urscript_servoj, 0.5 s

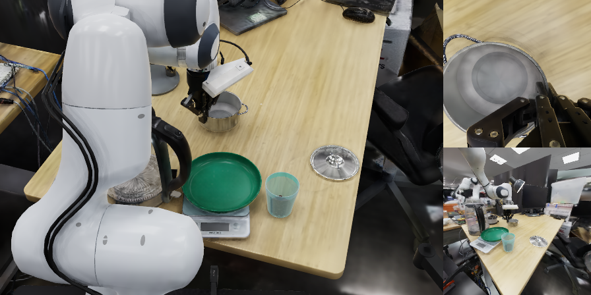R joints -3 31 -3 -111 4 142 -60, 614 -75 46, -1 -1 -100, -76 65 0, 7. Camera -407 -173 918, 72 4 -69, 5 -100 0
servoj([-0.0573, 0.5356, -0.0600, -1.9440, 0.0657, 2.4697, -1.0412])
rq_move(236)

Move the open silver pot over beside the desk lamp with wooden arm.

servoj([-0.0645, 0.5450, -0.0512, -1.9366, 0.0702, 2.4775, -1.0457])
rq_move(255)
